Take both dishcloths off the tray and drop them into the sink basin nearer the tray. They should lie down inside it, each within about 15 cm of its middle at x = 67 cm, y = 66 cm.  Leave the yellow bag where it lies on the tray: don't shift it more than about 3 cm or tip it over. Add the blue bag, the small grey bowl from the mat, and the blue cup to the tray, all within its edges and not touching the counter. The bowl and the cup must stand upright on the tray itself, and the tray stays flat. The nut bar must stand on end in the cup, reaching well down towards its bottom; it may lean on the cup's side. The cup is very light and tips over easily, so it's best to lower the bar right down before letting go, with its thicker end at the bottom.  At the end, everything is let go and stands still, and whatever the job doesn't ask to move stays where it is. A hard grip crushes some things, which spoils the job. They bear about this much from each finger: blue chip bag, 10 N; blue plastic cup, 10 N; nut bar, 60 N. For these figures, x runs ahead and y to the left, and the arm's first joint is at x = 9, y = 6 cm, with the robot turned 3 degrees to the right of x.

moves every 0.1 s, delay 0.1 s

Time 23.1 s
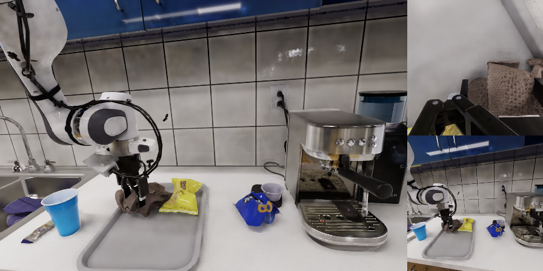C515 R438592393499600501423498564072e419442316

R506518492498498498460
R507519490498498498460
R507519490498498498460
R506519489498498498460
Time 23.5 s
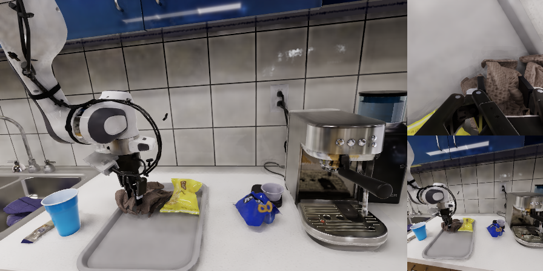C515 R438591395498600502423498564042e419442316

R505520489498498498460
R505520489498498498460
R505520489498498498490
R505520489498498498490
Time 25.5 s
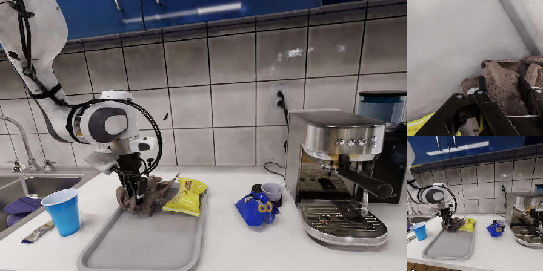C515 R439591395498600502423498564040e419442316

R501500495498497498490
R500489499498497498490
R497477503500494496490
R494465507503492494490
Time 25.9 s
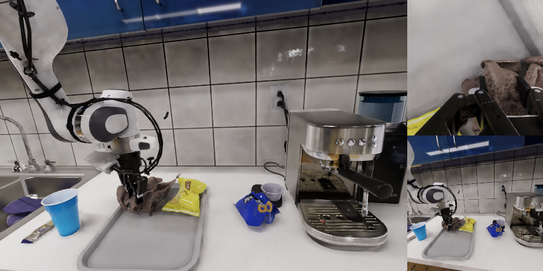C515 R439590396499600502423498563038e419442316

R492450508507488493490
R490440507510484493490
R491428503513480493490
R491421497515476493490
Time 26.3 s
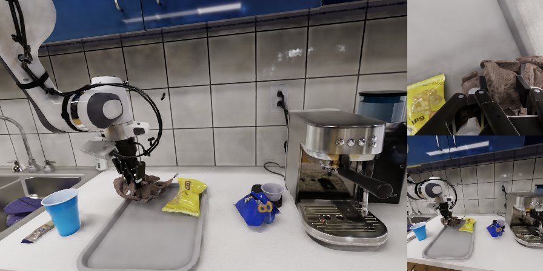C515 R437579402505600508415500553037e418438309

R492425493515476493490
R492431490515476494490
R493449488512481496490
R493464488509485497490
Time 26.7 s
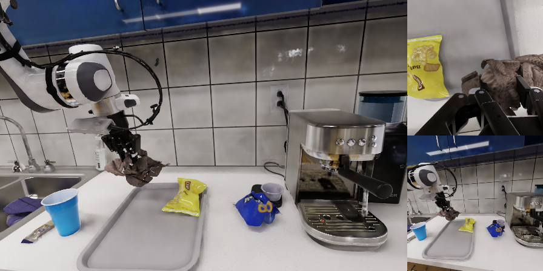C515 R435558405508597523406500535037e420432294

R495480488506489498490
R496490490504492498490
R497496491502494499490
R498498493502495499490
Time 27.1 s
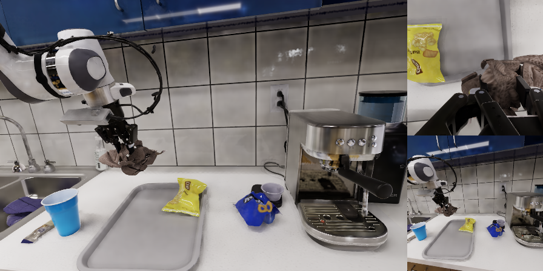C515 R434551404508596528404500527037e422430287

R498497493502496499490
R498497494502496499490
R498497494502497499490
R499497495
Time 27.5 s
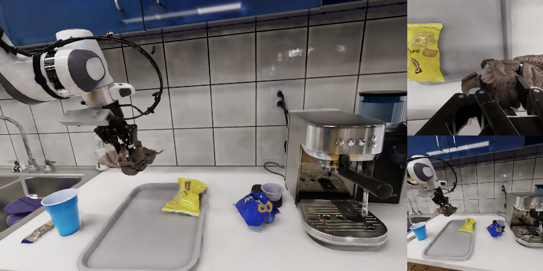C515 R434551403508596529403500525037e422430286

R499497496
R500498498
hold
hold
